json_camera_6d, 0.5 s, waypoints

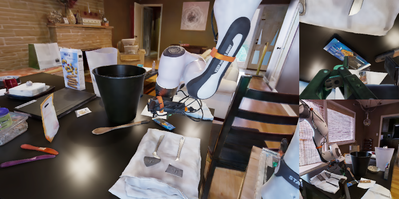R 51 79 765, -7 69 72, -99 -11 0, 62. Camera 479, 4 -91 -41
{"arm": {"position": [0.051, 0.079, 0.765], "rotation": [-0.077, 0.714, -0.695, -0.994, -0.107, 0.000], "gripper": 0.062}}

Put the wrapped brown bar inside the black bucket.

{"arm": {"position": [0.039, 0.049, 0.883], "rotation": [0.080, 0.890, -0.449, -0.989, 0.013, -0.151], "gripper": 0.062}}
